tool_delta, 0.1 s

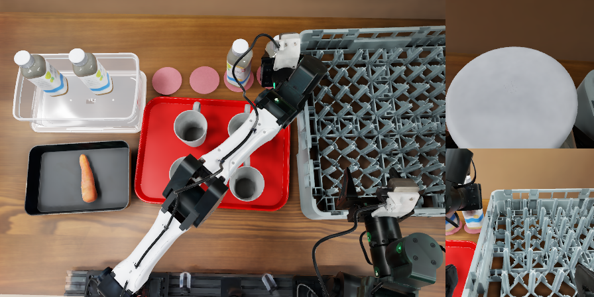R 282 647 102, 1 27 96, 100 1 -1, 88. L 126 757 431, -8 43 90, 100 1 8, 56. Camera 880, -2 97 23, 100 2 0

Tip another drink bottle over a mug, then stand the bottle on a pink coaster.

R500500500500500500501 L497500501500499501459
